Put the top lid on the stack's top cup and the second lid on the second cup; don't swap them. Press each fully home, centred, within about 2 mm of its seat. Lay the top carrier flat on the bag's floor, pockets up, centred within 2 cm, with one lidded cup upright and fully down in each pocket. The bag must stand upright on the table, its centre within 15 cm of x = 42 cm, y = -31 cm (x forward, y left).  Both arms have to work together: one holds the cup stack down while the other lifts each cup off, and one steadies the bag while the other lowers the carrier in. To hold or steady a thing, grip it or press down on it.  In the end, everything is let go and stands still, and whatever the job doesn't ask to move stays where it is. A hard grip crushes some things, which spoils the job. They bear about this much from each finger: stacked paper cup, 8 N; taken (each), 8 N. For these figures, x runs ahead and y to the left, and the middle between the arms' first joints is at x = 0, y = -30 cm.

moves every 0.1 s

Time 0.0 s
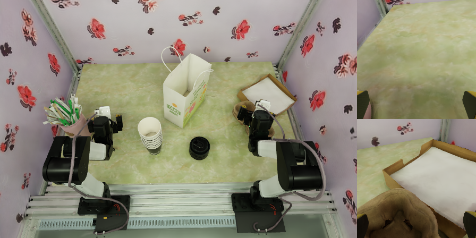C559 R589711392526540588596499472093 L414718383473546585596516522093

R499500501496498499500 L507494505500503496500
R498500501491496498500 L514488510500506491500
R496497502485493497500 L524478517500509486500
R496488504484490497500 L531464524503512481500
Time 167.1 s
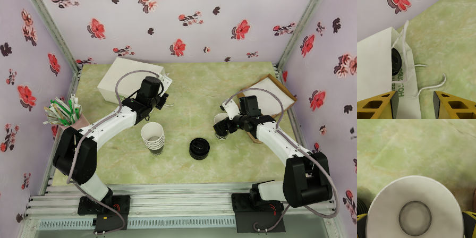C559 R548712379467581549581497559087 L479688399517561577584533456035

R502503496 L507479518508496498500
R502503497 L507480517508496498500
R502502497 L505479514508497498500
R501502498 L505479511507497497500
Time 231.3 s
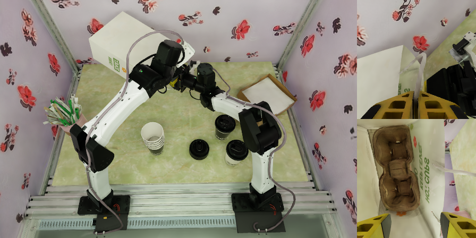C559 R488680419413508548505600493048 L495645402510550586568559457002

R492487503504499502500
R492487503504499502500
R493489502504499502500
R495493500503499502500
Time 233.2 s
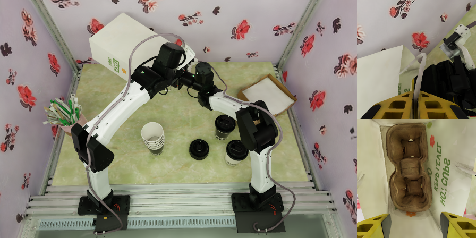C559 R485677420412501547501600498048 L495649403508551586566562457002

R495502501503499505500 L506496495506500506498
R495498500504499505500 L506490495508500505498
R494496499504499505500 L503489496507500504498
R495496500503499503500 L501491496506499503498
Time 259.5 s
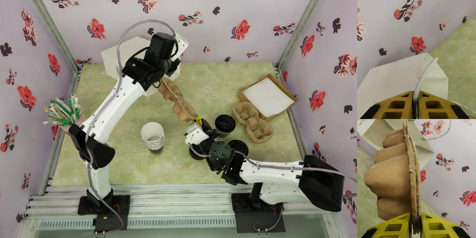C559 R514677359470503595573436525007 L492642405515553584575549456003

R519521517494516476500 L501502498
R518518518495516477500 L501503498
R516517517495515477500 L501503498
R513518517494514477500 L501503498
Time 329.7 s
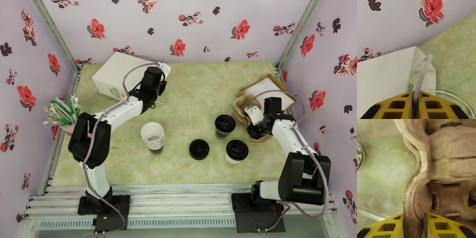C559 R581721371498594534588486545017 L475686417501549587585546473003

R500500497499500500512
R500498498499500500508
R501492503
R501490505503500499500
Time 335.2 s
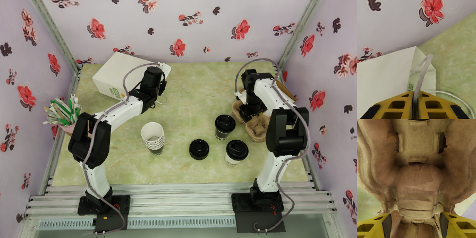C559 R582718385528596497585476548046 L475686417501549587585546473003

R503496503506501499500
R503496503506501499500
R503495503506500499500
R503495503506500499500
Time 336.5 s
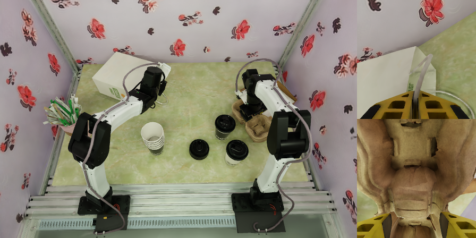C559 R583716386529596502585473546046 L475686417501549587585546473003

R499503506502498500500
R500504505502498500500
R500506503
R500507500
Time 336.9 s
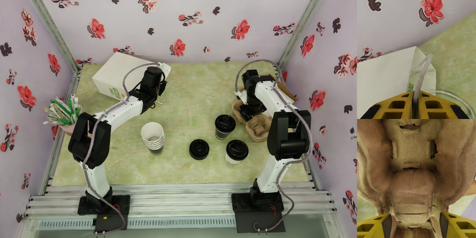C559 R583717387530595504584472546046 L475686417501549587585546473003

R500509498499498501500
R499508498
R498508499498498501500
R498508499498499502495
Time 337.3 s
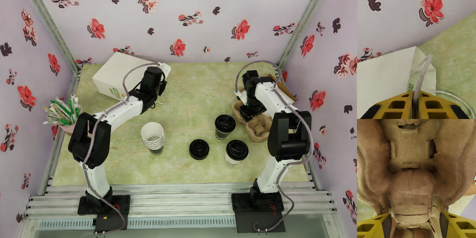C559 R583717387531595506583470547046 L475686417501549587585546473003

R498508498497499502495
R497508498497499502495
R497507499498499502495
R497506500498499502495
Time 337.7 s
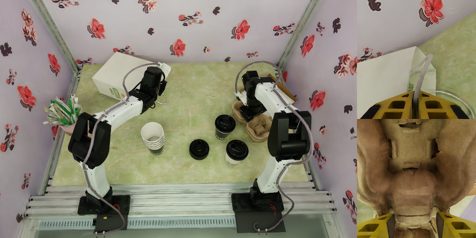C559 R583718387530595505583471547039 L475686417501549587585546473003

R497506500
R498505500
R499504500
R499504500
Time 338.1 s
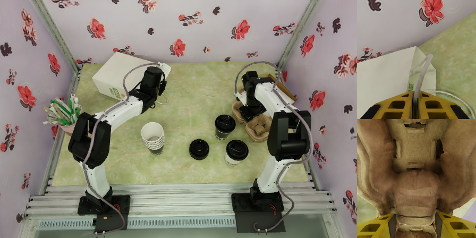C559 R583719386529596505583472548037 L475686417501549587585546473003

R500502500499500500495
R500502501500500500495
R500501501500500500495
R500501501500500500495
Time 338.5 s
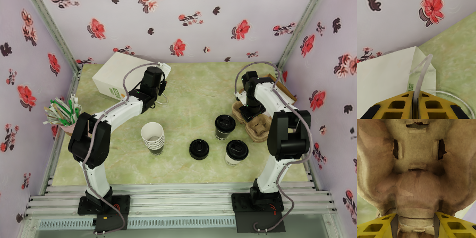C559 R583719387529596505583472548034 L475686417501549587585546473003

R500501500500500500495
R500501500500500500495
R500501500500500500508
hold
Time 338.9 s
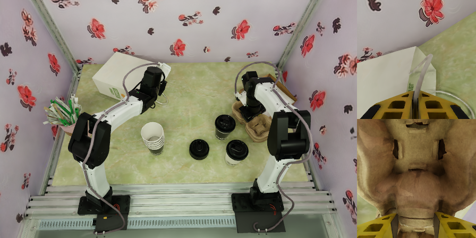C559 R583719387529596505583472548033 L475686417501549587585546473003

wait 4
R498500497498499502500
R495500494496498504500
R495499494495498506500
R494498495495498509500
R494497495494498511500
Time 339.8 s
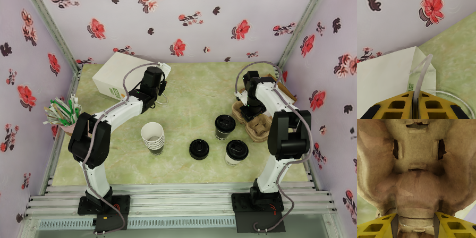C559 R583719387526596504584475549033 L475686417501549587585546473003

R495496495494499512500
R495495495494499512500
R494494494494499512500
R494494494494499512500
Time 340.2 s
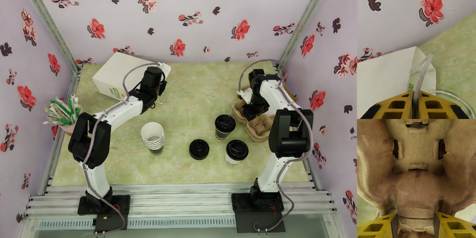C559 R584719387518598501585484549033 L475686417501549587585546473003

R494493494494499512500
R496492495494500512500
R497491497495500511500
R499490498496501509500
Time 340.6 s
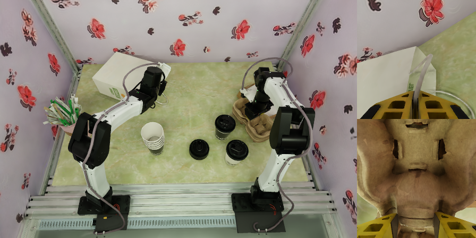C559 R584719388511599498587492549033 L475686417501549587585546473003

R500490500498501507500
R499490498499501505500
R499491496499501504500
R498491494499501503500
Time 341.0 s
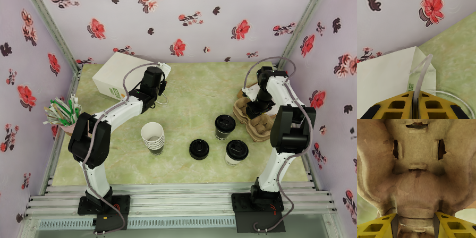C559 R585718388507600497587496548033 L475686417501549587585546473003

R497491493499501503500
R497491493
R497491493
R498492495
R498494497501501502500
R498496497
R498498497
R498500497
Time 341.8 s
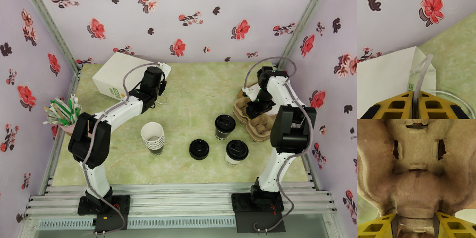C559 R585719388506600497588496548033 L475686417501549587585546473003

R498501497
R498503496
R498504495499501501500
R499506494
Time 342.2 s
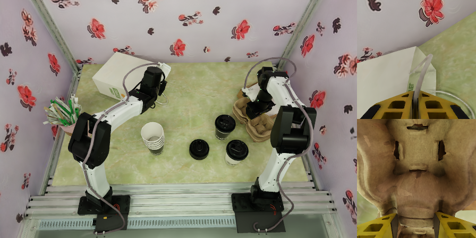C559 R585719388505600498588496548034 L475686417501549587585546473003

R499506493
R499506493
R499506493
R499506493
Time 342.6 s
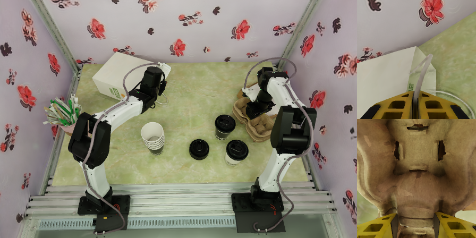C559 R585719388505600498588496548034 L475686417501549587585546473003

R499506493497501501500
R499506493497500501500
R499506493497500501500
R499506493497501501500
R499506493497501501500
R499506493497501501500
R499506493497501501500
R499506493497501501500
R499506493497500501500
R499506493497500501500
R499506493497501501500
R499506493497501501500
R497504489495500503500
R495502485493500504500
R496500487493500505500
R497498489494500505500
R496497490495501505500
R496496492495501504500
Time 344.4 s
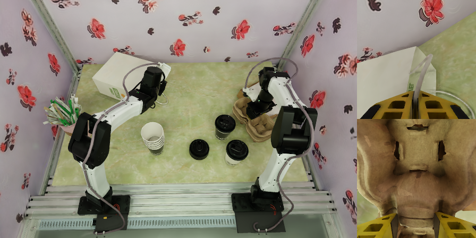C559 R585719388503600498588498548034 L475686417501549587585546473003

R495496491495501503500
R495496491495500503500
R496497491495500503500
R496497491496501503500
R496498493496501502500
R496499495497501502500
R496501495497501502500
R497503495497500502500
R497505495497500502500
R496506495497500502500
R497508494497501502500
R496510494497501502500
R496511493496501502500
R496512492495501502500
R496512492496500502500
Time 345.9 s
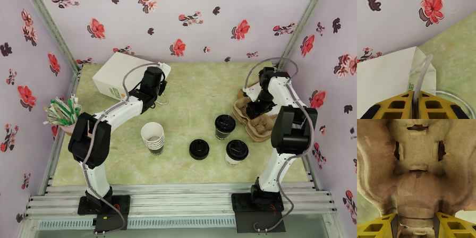C559 R585719388503600498588499548034 L475686417501549587585546473003

R496512492496500502500
R496512492495500502500
R495511491495501503500
R495511491495501503500
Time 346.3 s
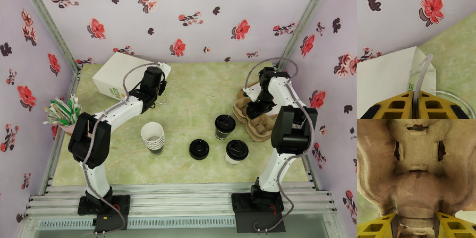C559 R585719388503600498588498548034 L475686417501549587585546473003

R495511491495501503500
R495511491495500503500
R495511491495500503500
R495511491495501503500
R495511491495501503500
R495511491495500503500
R495511491495500503500
R495511491495500503500
R495511491495501503500
R495511491495501503500
R495509489494500503500
R496507486492500503500
R497504488492500503500
R498502490493500503500
R498499493493500503500
R498496495494501503500
R498495496496501502500
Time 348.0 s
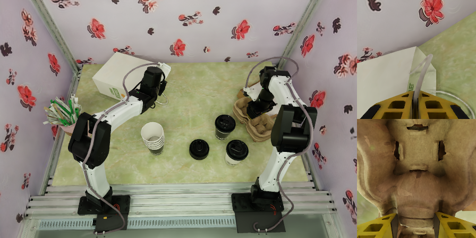C559 R585719388502600496588500548034 L475686417501549587585546473003

R498494497497500502500
R497494496
R497494495
R497494493
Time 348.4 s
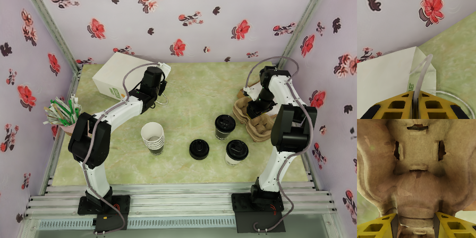C559 R585718388501600496588501548034 L475686417501549587585546473003

R497494492
R497494493
R497494493
R497494493
R497494493
R497494493
R497494493
R497495493
R498495494
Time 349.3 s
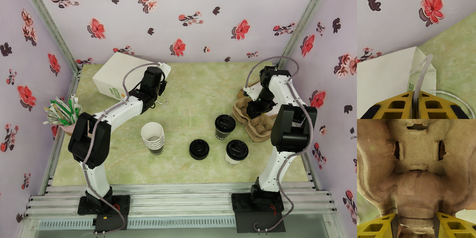C559 R585718387500600495588502548034 L475686417501549587585546473003

R499496496
R500496498
R501496501
R501497502
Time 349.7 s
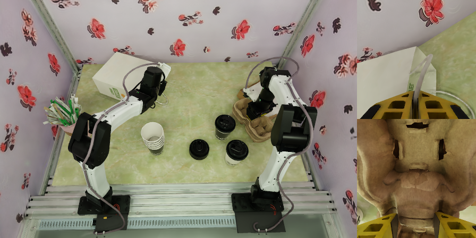C559 R584718385499600491588505547033 L475686417501549587585546473003

R501497503
R501497506504500499500
R502497506504500499500
R501497506504500499500
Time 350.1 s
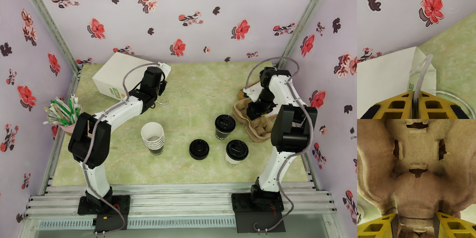C559 R584718385499600491588505547033 L475686417501549587585546473003

R502498506503500499500
R501500506503500499500
R502501505
R501501505
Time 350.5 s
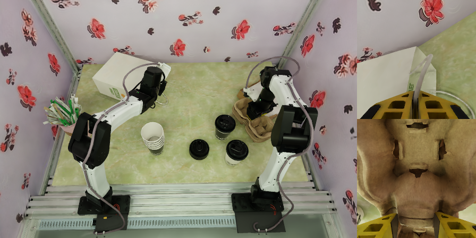C559 R584717385500600492588504548033 L475686417501549587585546473003

R501501504
R501501502
hold
hold
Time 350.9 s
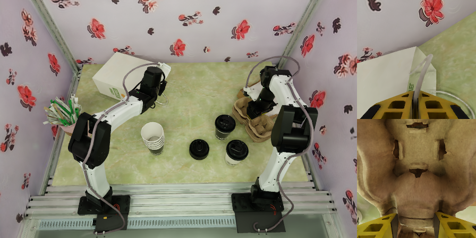C559 R584717387500600494588503548033 L475686417501549587585546473003

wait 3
R499497494497500500500 L500501500
R499493489495500500500 L500503500
R499486487494500500500 L500503500500500500528
R499480486493500501500 L500503500500500500528
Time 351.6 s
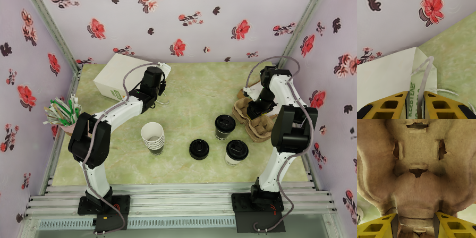C559 R584716386500600492588504548033 L475686417501549587585546473021

R500472490495500500500 L500502499498502499517
R500471492497500500500 L500501498496503499500
R499478491496500500500 L501501497496503499500
R499483493497500500500 L500500496494503499500
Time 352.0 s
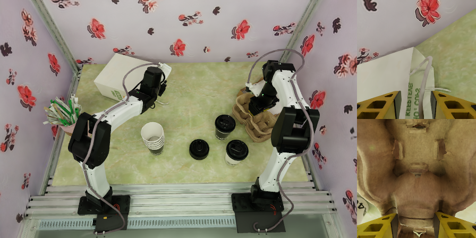C559 R585709386500600494588503548033 L476687417504550586584545470030

R500485496498500500500 L499498496493503499500
R501486499 L498495497493503499500
R501487500499501500500 L498494497494503498500
R500492498 L498495497495502498500
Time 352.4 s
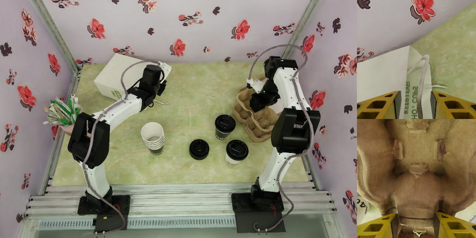C559 R585705388500600496588502548033 L476687417506554584583543466030

R499497495497500500500 L498496495492503498500
R499499494496500500500 L499493494490504497500
R500500494496500500500 L499491493489505497500
R500499494496501500500 L499493491487506496500
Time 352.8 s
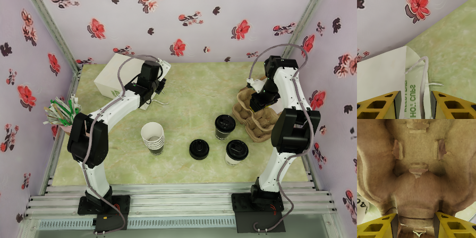C559 R585704388500600497588502548033 L476684417511559580582540460030

R500500494496501500500 L499498489486505497500
R500500495497500500500 L499501489486505497500
R500501497 L499503490489503498500
R500501499 L499507492491502499500
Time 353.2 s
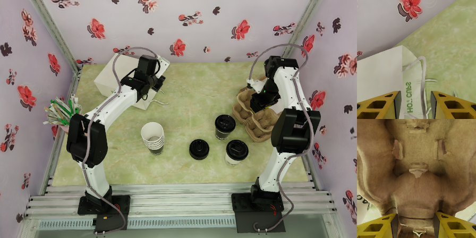C559 R585704386500600495588503548033 L476682416515565575581535453030

L499509493493501499500
R501502501 L498506496495500499500
R501504500 L498504497496500499500
R500504500 L498503498497499499500
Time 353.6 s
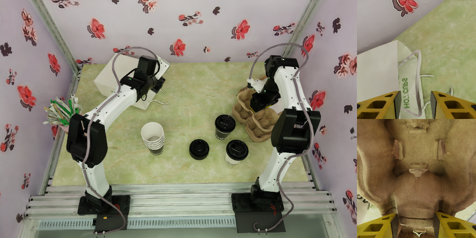C559 R585703387500600495588502548033 L476683415516568572581533451030

R500504500
R500504500
R500504500
R500504500
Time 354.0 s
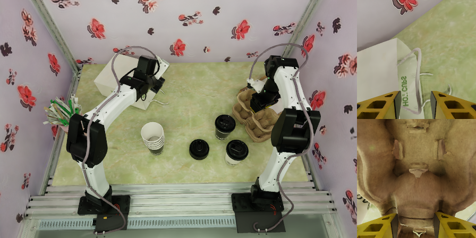C559 R585704387500600494588503548033 L476683415516569571582531451030

R500503500
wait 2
L501503503
L502505505501499500500
L502507507502498500500
L503507508503498500500
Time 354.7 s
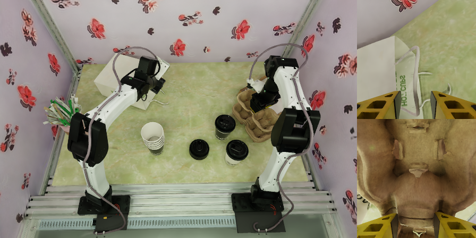C559 R585704387500600494588503548033 L476686415516570570582531451030

L503505509505497499500
L503502508505498499500
L503504507505498500500
L502507507504497500500
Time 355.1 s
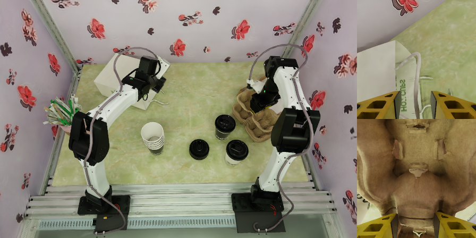C559 R585704386500600493588503548033 L477685417517567572582530452030

L502509506503497501500
L499509504502497501500
L498507502502497502500
L498505502503497501500
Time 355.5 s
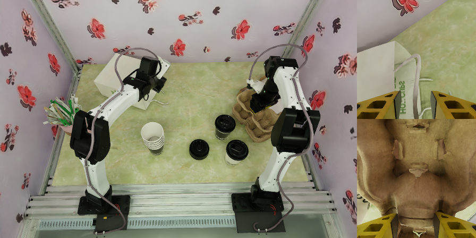C559 R585704386500600493588503548033 L477687418517567572583530453030

L499505501503498502500
L498505501502498502500
L499505500
hold
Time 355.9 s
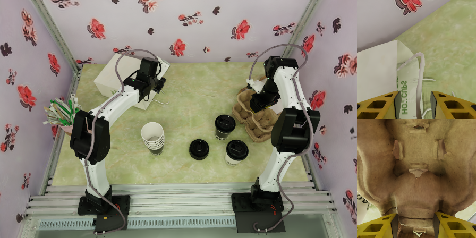C559 R585704386500600494588503548033 L476687418514566574584532455030

L501501500
L501501499
hold
hold
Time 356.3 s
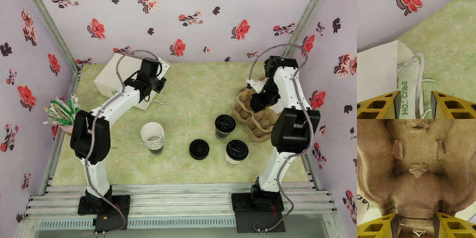C559 R585704386500600494588503548033 L476688418514566574584532456030

L501501499500500500470
L501501499500500500470
L500501499500500500489
hold
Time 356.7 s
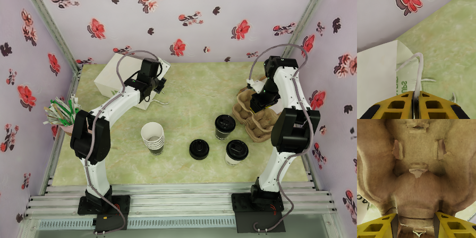C559 R585704386500600494588503548033 L477688418514565574584533456003

hold
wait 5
R497497505503504503500 L500498499
R493494510505507505500 L500497499
R490491515508509507500 L500495499
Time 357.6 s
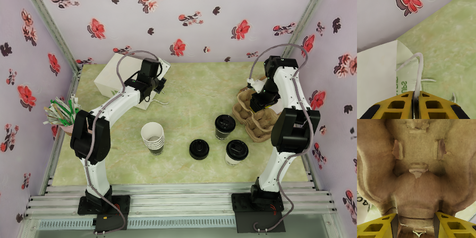C559 R585704387500600495589502545033 L477688418514565574584533456003

R486488519510510509500 L501493499
R484482525514512511500 L503486496500501502497
R483476530518513512500 L506479493500501503497
R482470534520514513500 L510470489500502505497
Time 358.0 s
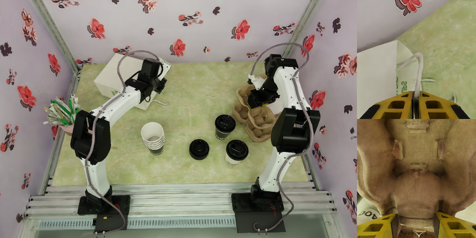C559 R583704391494600501593505536033 L477688418514566574583533456003

R481465535522514513500 L512461486501502507497
R480460535523514514500 L511453486503502508497
R480455535524514514500 L509449486505501509497
R480452534525513515500 L506449485505501509497
